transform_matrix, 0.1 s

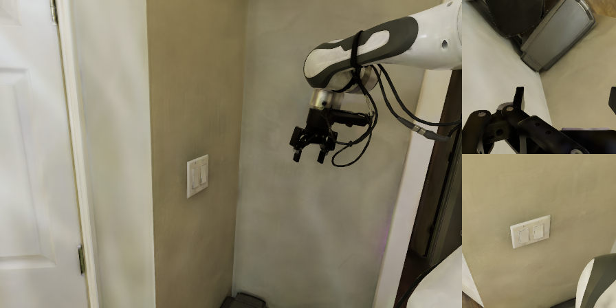R 445 -165 399, 13 8 -99, 23 97 11, 88. Camera -38 473 605, 79 -56 -24, -57 -82 4
matrix: -0.963 0.234 0.133 0.445 0.245 0.966 0.078 -0.165 -0.110 0.107 -0.988 0.399; gripper: 0.088

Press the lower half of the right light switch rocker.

matrix: -0.967 0.201 0.158 0.450 0.215 0.973 0.079 -0.155 -0.138 0.110 -0.984 0.398; gripper: 0.048
